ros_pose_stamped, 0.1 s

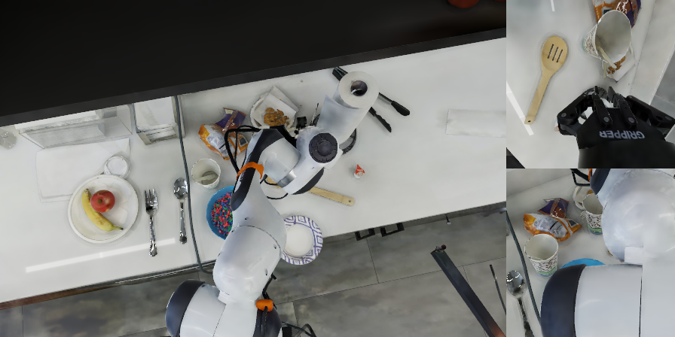R 725 -331 127, 40 1 -91, 91 7 40, 30. Camera 322 -159 1265, 27 -2 -96, -8 -100 0
pose: {position: {x: 0.7248, y: -0.3314, z: 0.1267}, orientation: {x: 0.665, y: 0.718, z: 0.145, w: 0.147}}
gripper: {position: 0.0295}

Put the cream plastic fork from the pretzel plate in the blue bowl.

pose: {position: {x: 0.7355, y: -0.3310, z: 0.1124}, orientation: {x: 0.664, y: 0.719, z: 0.144, w: 0.146}}
gripper: {position: 0.0302}
